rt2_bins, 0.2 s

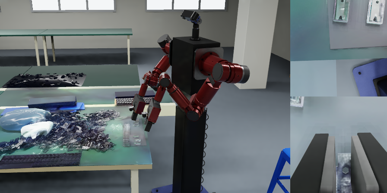R 389 -71 34, 31 -6 -95, -14 -99 1, 8. L 410 237 117, 32 -11 -94, -31 -95 0, 70. Camera 953 1674 855, -33 -88 -34, -94 35 0

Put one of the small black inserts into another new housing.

0 118 138 132 128 122 107 236 128 128 128 128 128 128 25
